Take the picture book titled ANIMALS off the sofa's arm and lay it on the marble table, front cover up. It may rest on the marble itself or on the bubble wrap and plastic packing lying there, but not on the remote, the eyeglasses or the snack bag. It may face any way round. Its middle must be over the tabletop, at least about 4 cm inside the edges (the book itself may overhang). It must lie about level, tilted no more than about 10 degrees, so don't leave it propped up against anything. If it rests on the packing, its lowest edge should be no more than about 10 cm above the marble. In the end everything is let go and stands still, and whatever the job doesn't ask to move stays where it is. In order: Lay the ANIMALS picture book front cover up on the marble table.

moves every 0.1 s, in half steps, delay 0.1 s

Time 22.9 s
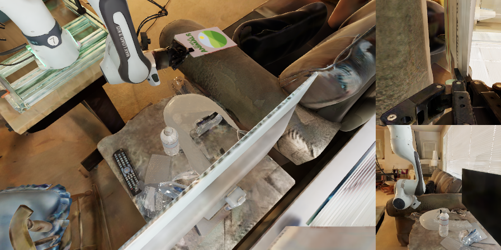C563 R505649407584518550512402514005e432519381

R449502420501484501495
R447502421501482501495
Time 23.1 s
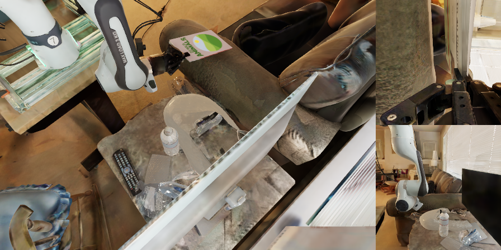C563 R499650400581519555513402516005e430519377

R446504422500480500495
R461504439500486500495
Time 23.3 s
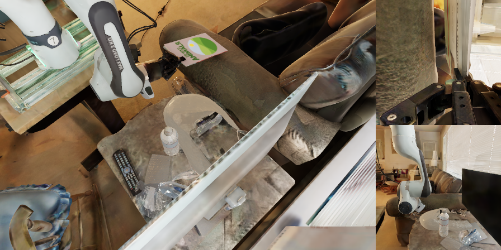C563 R496650396579520559512402516005e429519375

R462506437501484499495
R459506437501482499495
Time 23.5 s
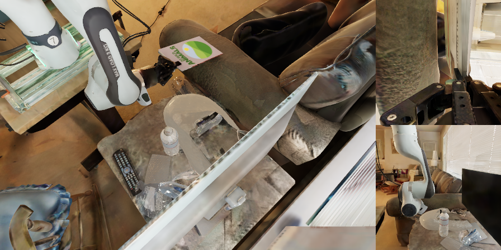C563 R492650391576520562512402517005e428520372

R452506430500480500495
R465506437500486500495
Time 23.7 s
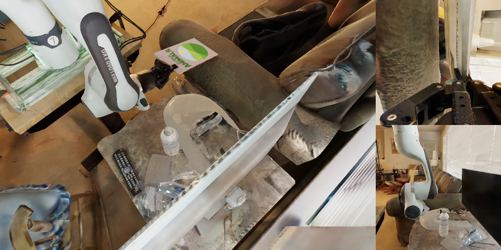C563 R488651387572520566511402518005e428521370

R464506433500484500495
R459508431500480500495
